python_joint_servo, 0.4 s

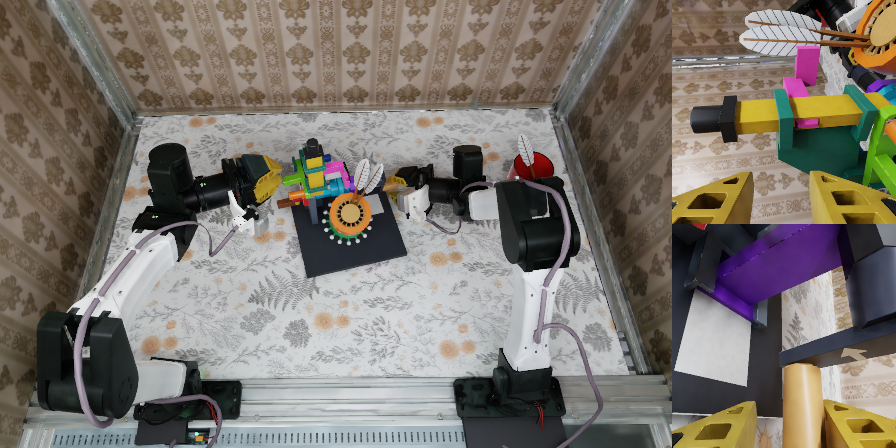R joints 4 123 64 23 -57 -96, 455 -112 62, 34 88 -33, 52 13 85, 30. L joints -10 75 49 11 57 104, 339 123 278, 41 -90 -15, -6 14 -99, 26. Camera -161 0 965, 50 2 -87, 0 -100 -2
right.servo_j([0.074, 2.155, 1.115, 0.399, -0.994, -1.681])
right.gripper.move(0.030)
left.servo_j([-0.169, 1.312, 0.855, 0.188, 1.002, 1.816])
left.gripper.move(0.026)

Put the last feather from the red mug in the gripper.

right.servo_j([-0.019, 2.044, 1.076, 0.204, -1.007, -1.725])
